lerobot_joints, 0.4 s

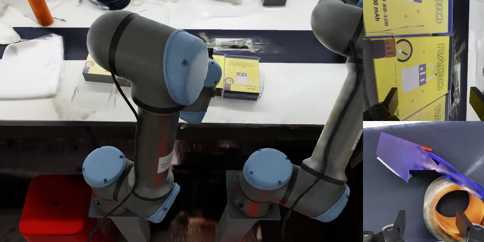R joints -114 -139 -60 -71 90 -21, 668 -661 58, -1 1 -100, -6 -100 -1, 65. L joints -117 -106 -138 17 105 -107, 453 -79 116, 70 -5 -71, 71 -6 70, 87. Camera -330 9 997, 53 0 -85, 1 -100 0
{"right_j1.pos": -114.0, "right_j2.pos": -139.4, "right_j3.pos": -60.2, "right_j4.pos": -70.8, "right_j5.pos": 90.5, "right_j6.pos": -21.3, "right_grip.pos": 74, "left_j1.pos": -116.9, "left_j2.pos": -106.4, "left_j3.pos": -137.9, "left_j4.pos": 16.7, "left_j5.pos": 105.4, "left_j6.pos": -106.8, "left_grip.pos": 100}

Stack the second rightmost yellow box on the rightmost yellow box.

{"right_j1.pos": -114.0, "right_j2.pos": -138.4, "right_j3.pos": -59.6, "right_j4.pos": -71.8, "right_j5.pos": 90.4, "right_j6.pos": -21.3, "right_grip.pos": 100, "left_j1.pos": -116.9, "left_j2.pos": -106.4, "left_j3.pos": -137.9, "left_j4.pos": 16.7, "left_j5.pos": 105.4, "left_j6.pos": -106.8, "left_grip.pos": 100}
